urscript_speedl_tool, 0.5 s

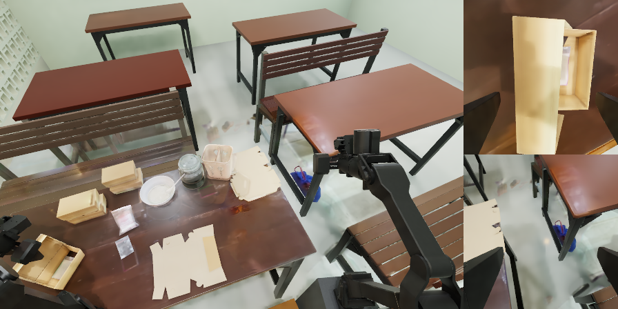R 321 579 487, -4 65 76, 100 1 4, 86. L -660 718 240, 12 99 5, 97 -11 -22, 86. Camera 854, -2 75 67, 100 3 0

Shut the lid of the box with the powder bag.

speedl(in_tool([0.000, 0.000, 0.000, 0.00, 0.00, 0.00]), a=5) # right
rq_move(0) # right
speedl(in_tool([-0.001, 0.046, 0.013, -0.04, 0.01, 0.00]), a=5) # left
rq_move(0) # left
